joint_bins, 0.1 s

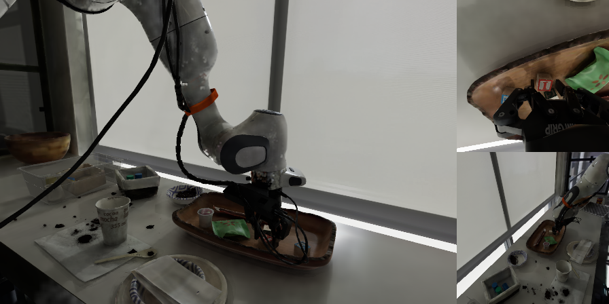R joints -19 35 -5 -115 13 157 -22, 573 -252 40, 12 -1 -99, 23 97 2, 54. Camera -5 -461 419, 84 49 -23, 51 -86 3

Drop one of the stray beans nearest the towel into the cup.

129 124 126 127 127 124 129 156
